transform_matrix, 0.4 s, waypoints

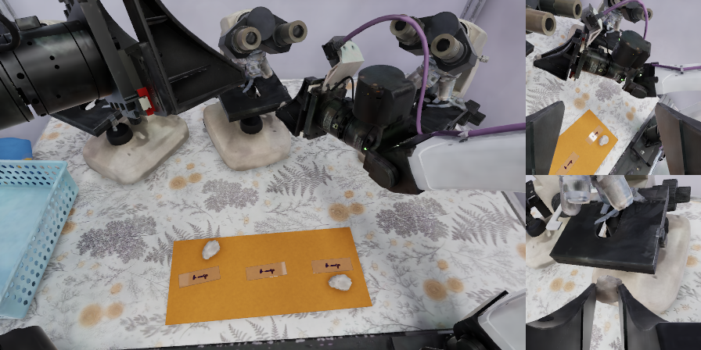R 395 -65 193, 80 59 -12, 53 -79 -29, 23. L 217 42 398, 59 -80 -10, -67 -56 49, 87. Camera -47 -2 571, 61 -2 -79, -5 -100 -1
right matrix: 0.270 0.535 0.801 0.395 -0.170 -0.792 0.586 -0.065 0.948 -0.294 -0.123 0.193; gripper: 0.023
left matrix: 0.446 -0.672 0.591 0.217 0.221 -0.557 -0.801 0.042 0.867 0.488 -0.100 0.398; gripper: 0.087

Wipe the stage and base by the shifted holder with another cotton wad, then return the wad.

right matrix: 0.034 0.675 0.737 0.415 -0.158 -0.725 0.671 -0.056 0.987 -0.139 0.082 0.222; gripper: 0.000
left matrix: 0.446 -0.672 0.591 0.217 0.221 -0.557 -0.801 0.042 0.867 0.488 -0.099 0.398
